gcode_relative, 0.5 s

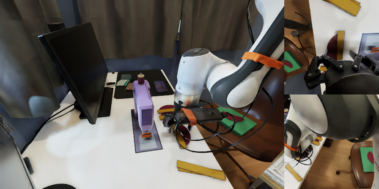R 348 376 17, 0 0 -100, 38 93 0, 89. Camera 98 691 460, 74 -39 -55, -48 -88 -2

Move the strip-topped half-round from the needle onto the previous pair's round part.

G91 G1 X-0.7 Y-4.3 Z-8.6 A0.0 B0.0 C-0.2 S88.2
